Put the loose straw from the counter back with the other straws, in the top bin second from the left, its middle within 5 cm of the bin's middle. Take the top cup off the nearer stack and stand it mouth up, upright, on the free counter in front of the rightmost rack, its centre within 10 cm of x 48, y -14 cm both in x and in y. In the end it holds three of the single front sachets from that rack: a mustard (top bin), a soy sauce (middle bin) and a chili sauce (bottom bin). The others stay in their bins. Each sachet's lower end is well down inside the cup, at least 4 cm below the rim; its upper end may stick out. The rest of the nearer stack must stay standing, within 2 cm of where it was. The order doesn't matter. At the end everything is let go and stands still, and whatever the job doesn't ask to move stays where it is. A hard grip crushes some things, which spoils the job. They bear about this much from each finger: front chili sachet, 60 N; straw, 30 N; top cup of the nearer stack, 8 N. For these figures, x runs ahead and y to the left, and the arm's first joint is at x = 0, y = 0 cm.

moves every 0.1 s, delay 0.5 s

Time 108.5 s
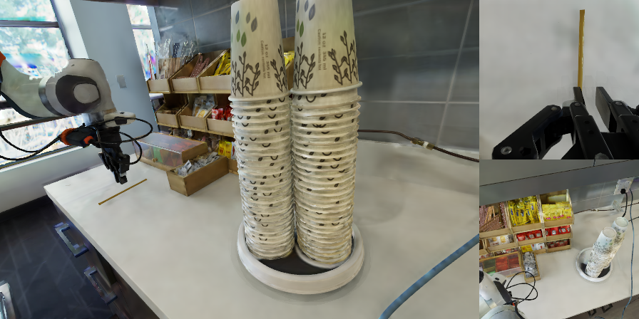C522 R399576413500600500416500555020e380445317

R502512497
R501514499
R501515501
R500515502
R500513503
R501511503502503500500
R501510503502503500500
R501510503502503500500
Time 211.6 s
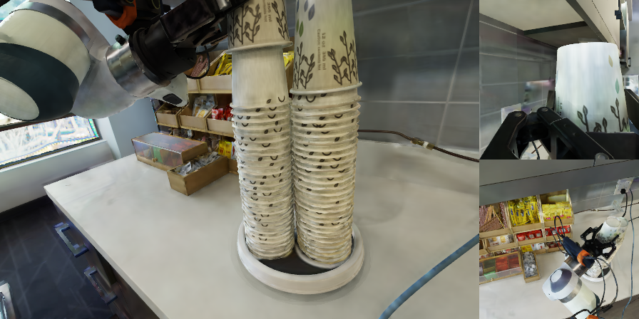C522 R510480334592469475474500404070e359442297

R499459499500505500500
R497442499500507500500
R482451511507505501500
R467467523513502501500
R458488529523497501500
R456501529530494501500
R458506524535494499500
R460509520538494498500
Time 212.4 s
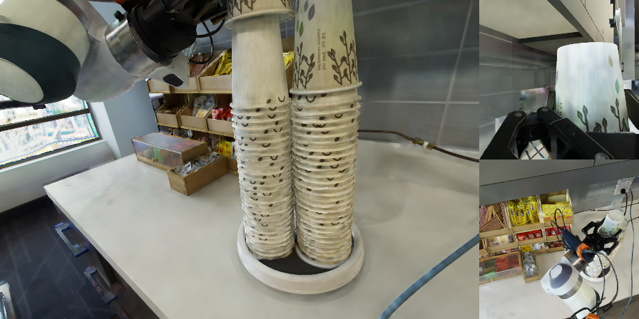C522 R510469334590468471469500405070e358442296

R464514516539495496500
R467517514540496495500
R470522510540498494500
R473525507541500494500
R476529504541502494500
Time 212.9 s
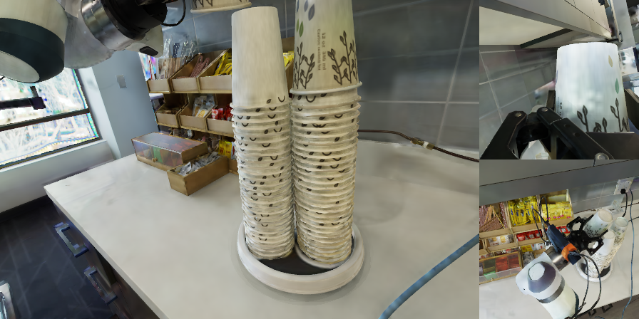C522 R496466345592481466474534410070e350444292

R478531503540503493500
R481534502540504493500
R484537501540505493500
R486540501540506493500
R487540501540506492500
